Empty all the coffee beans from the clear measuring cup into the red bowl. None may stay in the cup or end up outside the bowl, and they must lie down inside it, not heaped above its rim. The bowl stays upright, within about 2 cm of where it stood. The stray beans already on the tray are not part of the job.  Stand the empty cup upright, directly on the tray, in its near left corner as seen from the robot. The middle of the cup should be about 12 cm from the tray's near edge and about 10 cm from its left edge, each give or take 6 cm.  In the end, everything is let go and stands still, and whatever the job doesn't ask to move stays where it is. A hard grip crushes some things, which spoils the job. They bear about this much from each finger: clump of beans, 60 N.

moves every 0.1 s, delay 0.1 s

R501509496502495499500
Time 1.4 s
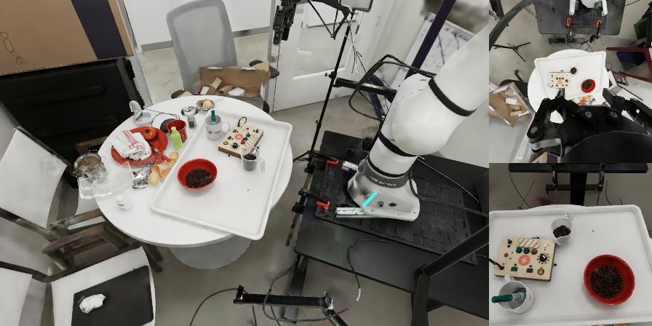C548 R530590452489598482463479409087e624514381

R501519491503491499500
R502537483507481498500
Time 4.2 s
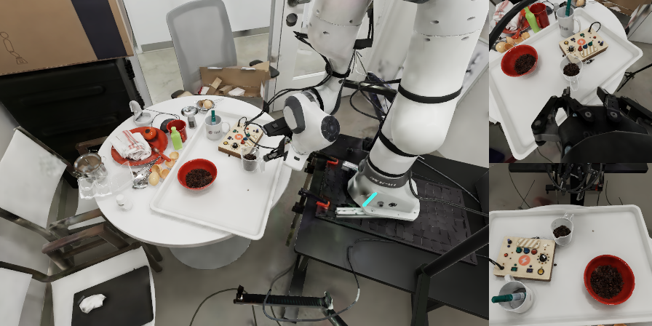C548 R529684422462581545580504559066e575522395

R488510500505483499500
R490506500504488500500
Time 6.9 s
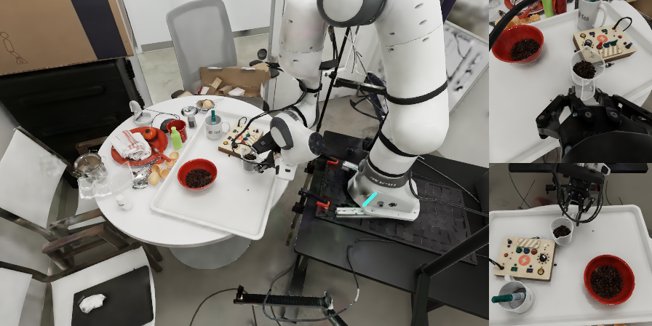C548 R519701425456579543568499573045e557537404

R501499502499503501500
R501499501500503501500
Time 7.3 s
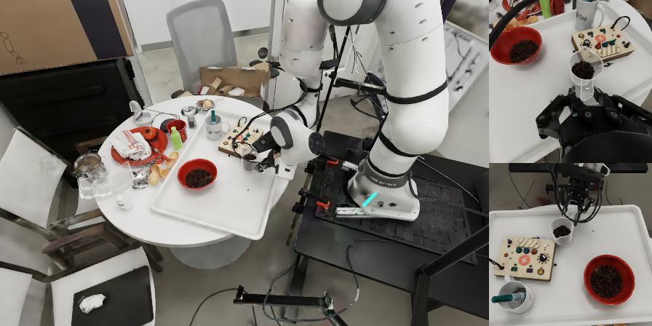C548 R519701426456579543570500571045e558537404

R501500499500500500460
R501500500500500500460
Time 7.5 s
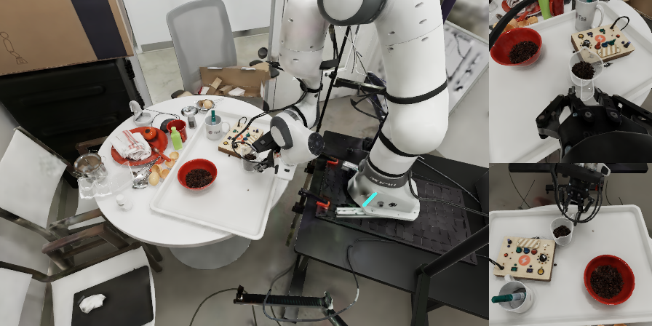C548 R519701426456579543570500571043e558537404

R501500500500500500460
R501500500500500500469
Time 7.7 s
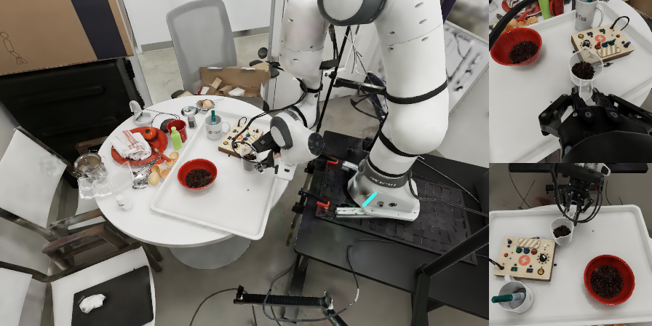C548 R519701426456579543570500571029e558537404

R502500500500500500474
R501500500500500500474
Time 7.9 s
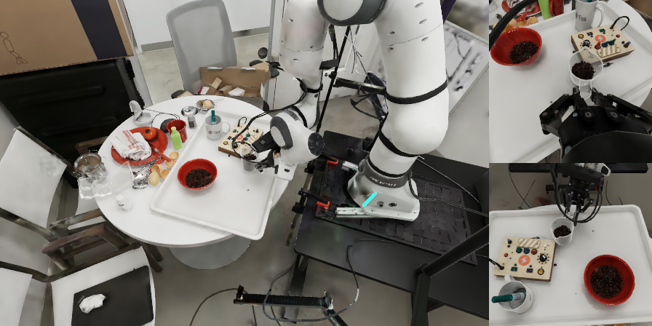C548 R519701426456579543571500571027e558536404

R501500500500500500474
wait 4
R501493500
R501487500
R498473501
R495459502
R487451504
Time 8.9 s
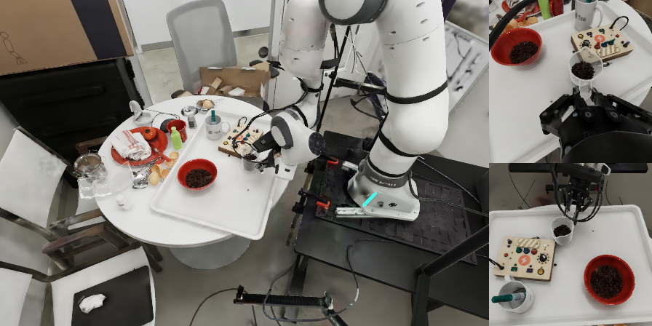C548 R519700425456579543571500571027e559535404

R482448507
R481456508
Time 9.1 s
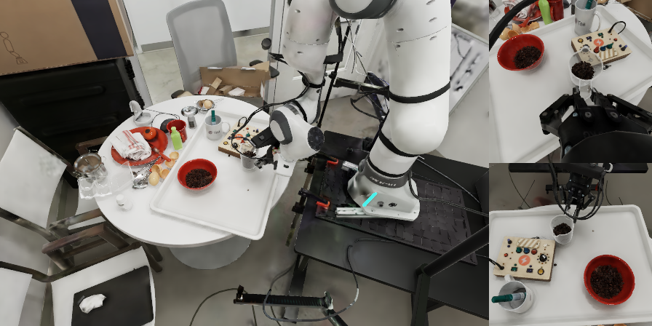C548 R517695426456579543572501570027e563532402

R482466507
R488478504501498498490
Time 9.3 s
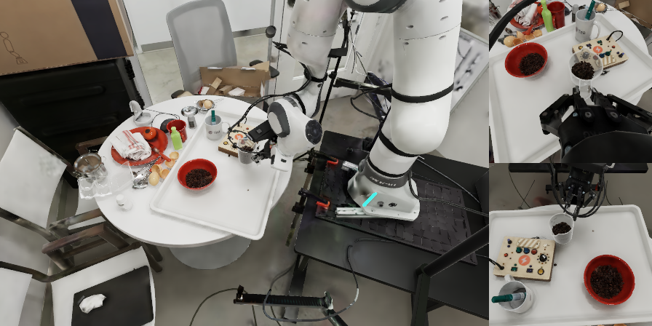C548 R514689427456579544572502570027e566528400

R492486502501498498490
R494491501501498498490e507496500
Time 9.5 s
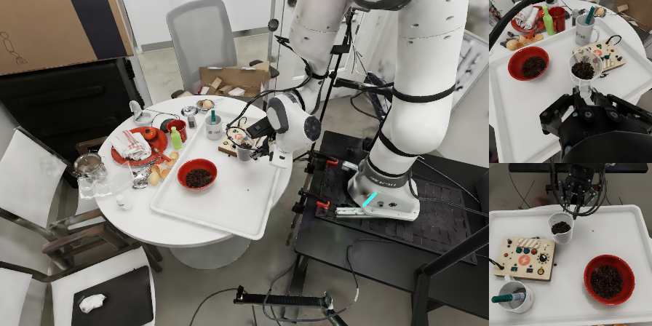C548 R513686427456578544572501570027e568527399

R494493501501497498490e506497501
R494493501500497498490
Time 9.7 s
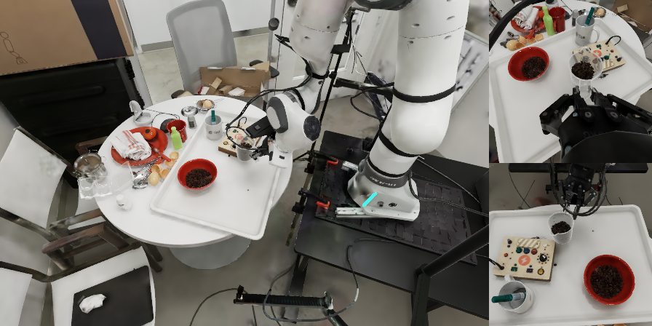C548 R513686427456578544572501570027e568527399

R495493502
R495493502
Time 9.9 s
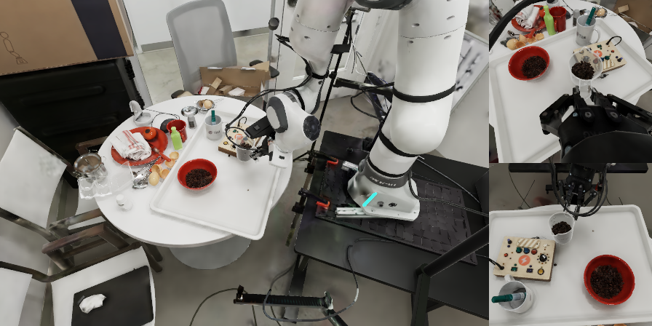C548 R513686427456579544571500570027e568527400

R496494501
R498496500
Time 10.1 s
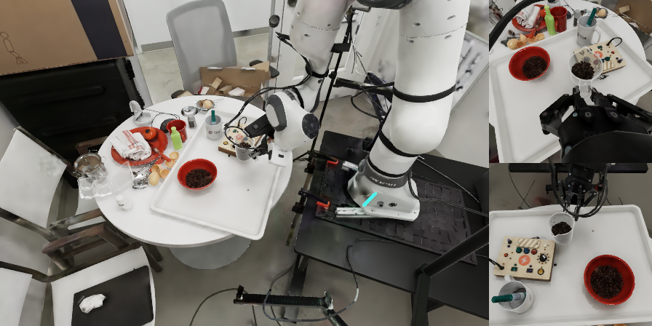C548 R512685428457579543570500571027e569526400

R500498499
hold
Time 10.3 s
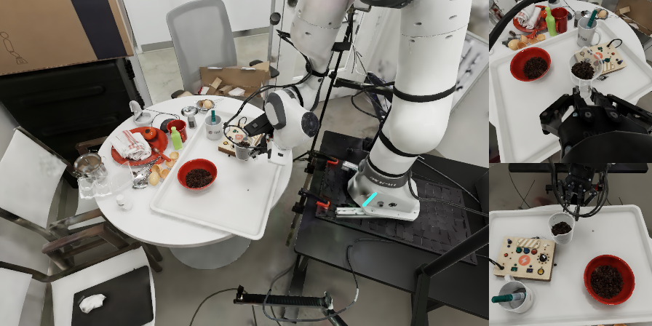C548 R512684428456579543570500571027e570526400

hold
hold
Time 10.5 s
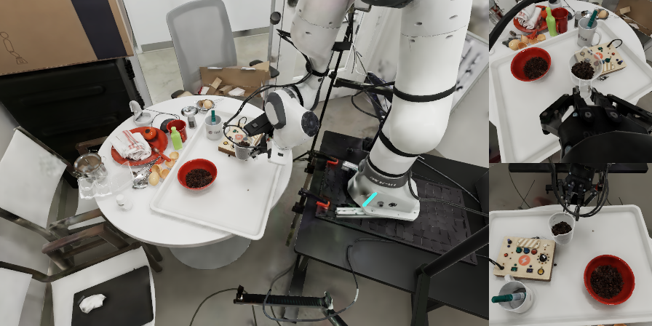C548 R512684428456579543570500571027e570526400

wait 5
R497501501504497499490
R493501502508493498490
R481501506515485496490
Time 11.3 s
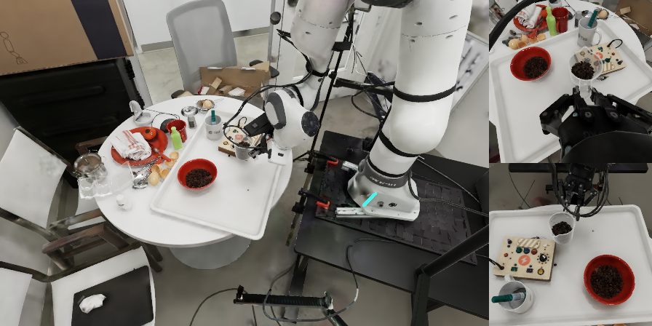C548 R512684428456579543569498572027e570526400

R469502509522479495490
R455503513528475493490
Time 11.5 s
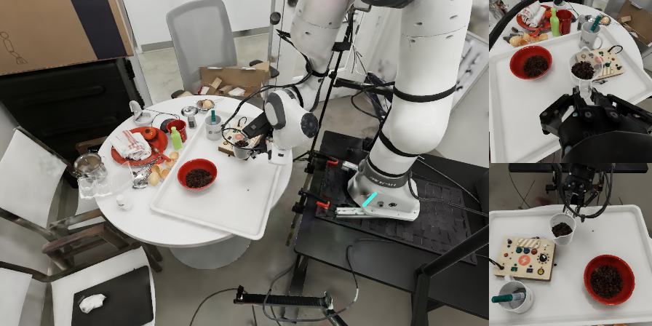C548 R510683429455577545563492577027e569526399

R444504517531473491490
R436507519534473489490
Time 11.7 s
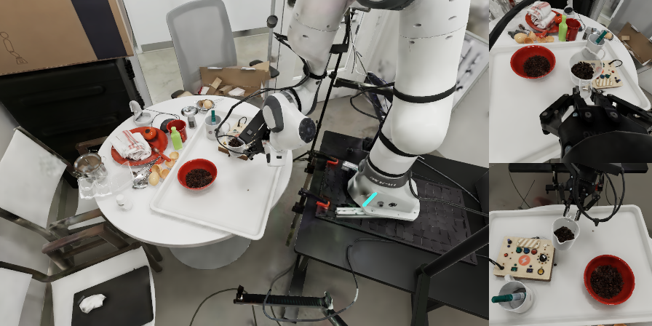C548 R504682430451571550552479582027e567527398

R431509521536474487490
R432513519537475486490
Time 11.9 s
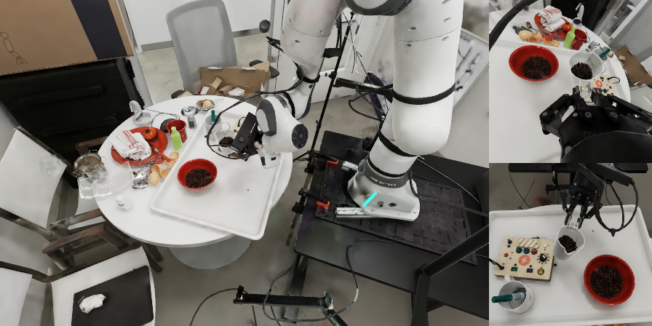C548 R495681433447565554539462584027e563530397

R433516516538476485490
R441515511539478484490
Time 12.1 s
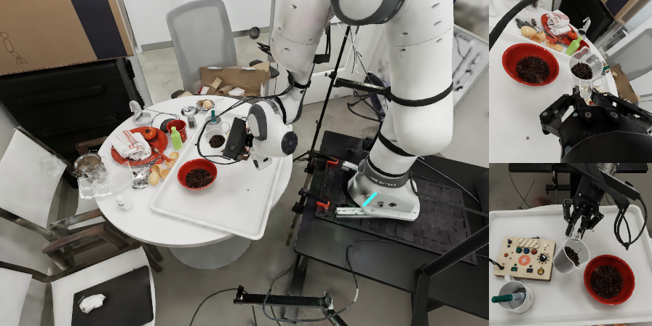C548 R486681435444558559526445579027e558533395

R447512508540480484490
R458510501540481483490
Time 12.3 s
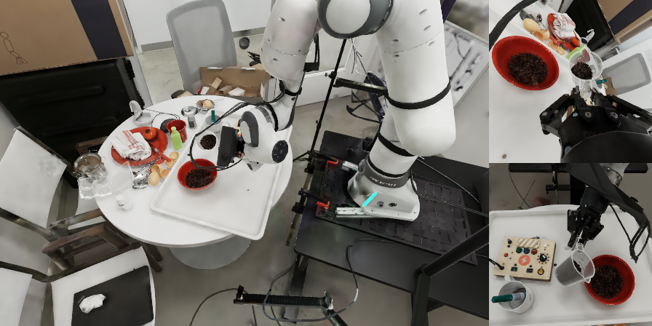C548 R478682437442551563512429569027e552538393

R468509495541482482490
R477507490541484481490
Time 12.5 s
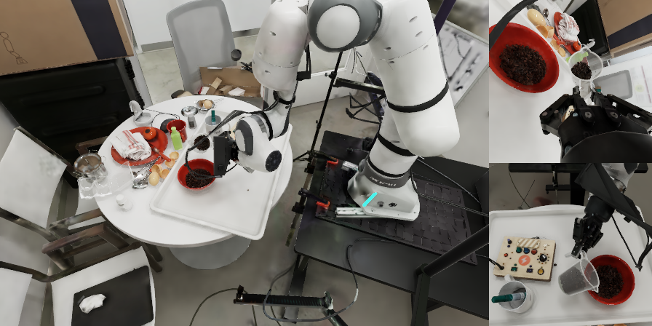C548 R473682437440544567500416555027e548542389

R483505487542486481490
R486503486540488481490
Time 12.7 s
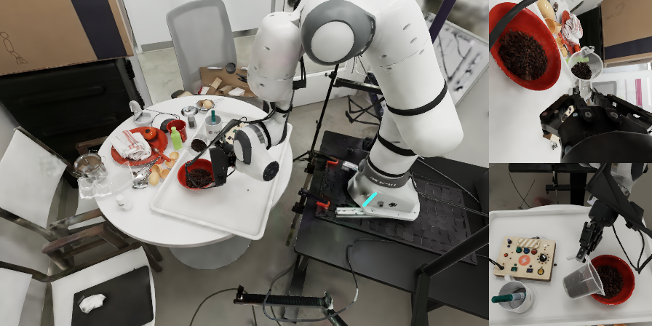C548 R471683435438536570487408537027e544546385

R486501486537489482490
R486498488533491484490
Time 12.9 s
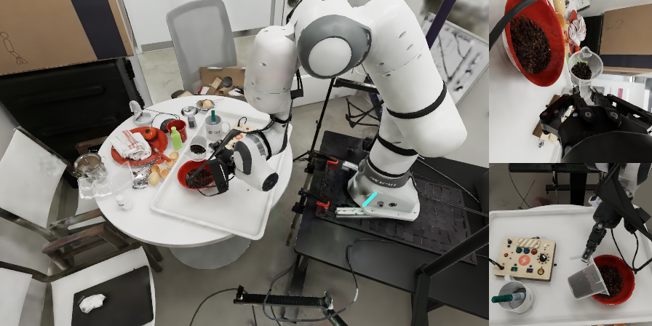C548 R470683432438529573476405518027e542549380

R487495491530492485490
R487493493527494487490
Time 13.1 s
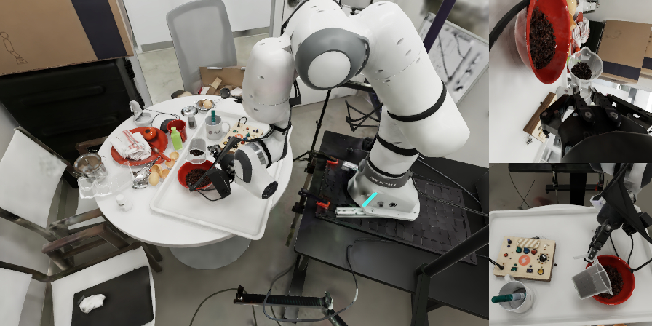C548 R469683430437524574467406502027e540552376

R488492493524495488490
R488492492523495489490
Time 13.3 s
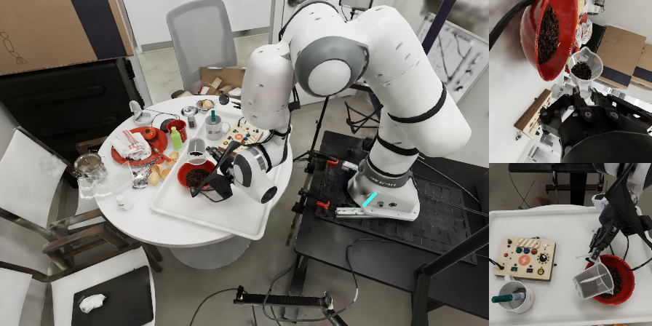C548 R468682429437520575460409490027e539553373

R488492491522495489490
R488493491522496489490
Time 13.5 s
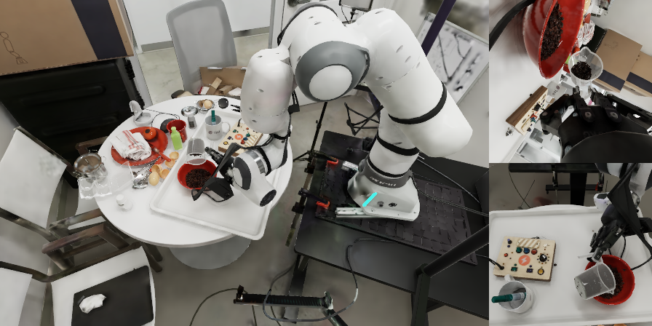C548 R468681428437517576454413481027e539554371

R488493490521496490490
R487494490521496490490
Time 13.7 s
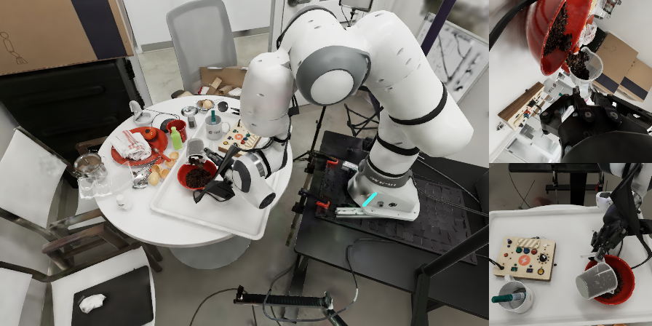C548 R467680427437514576449418473027e539555369

R487494489521496489490
R487495489521496489490
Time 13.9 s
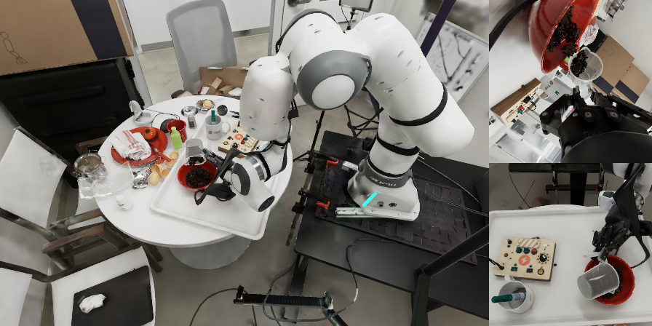C548 R466679426437512577446422468027e539555368

R487495489521497488490
R487495490519497490490
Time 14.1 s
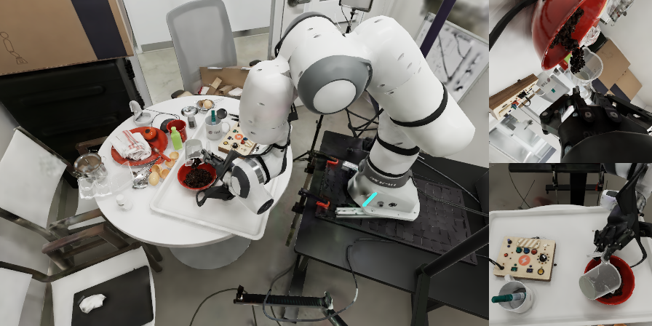C548 R465678424437509577440431460027e538556366

R488496492517497491490
R490497494513497495490
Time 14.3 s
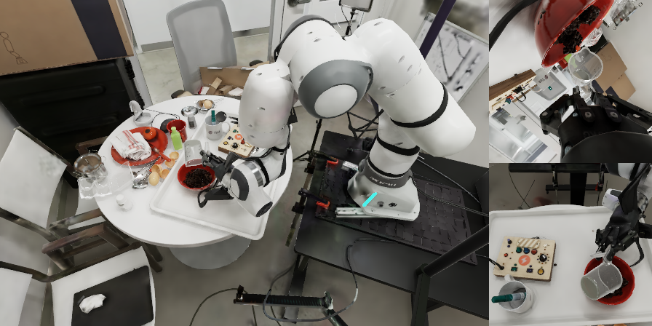C548 R465677423437508577436438454027e538557364

R492499497509498498490
R493499498507498500490
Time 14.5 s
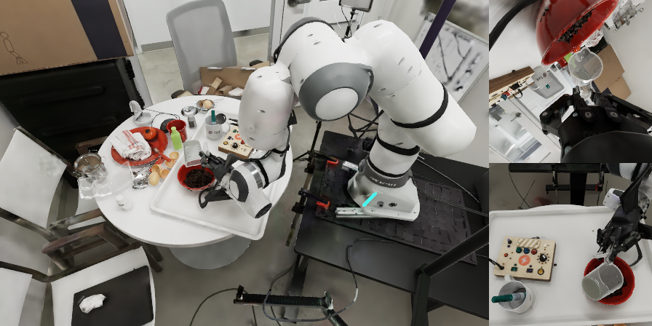C548 R464677422437507577435442452027e538558363

R493499498506498501490
R493499498505498501490
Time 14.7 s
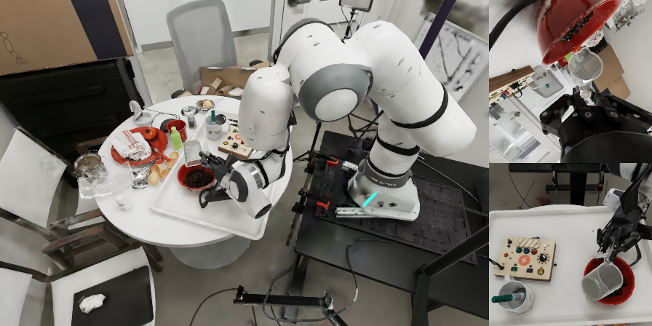C548 R464677422437506577434443451027e538558363

R493499498505498501490
R494500498504498501490
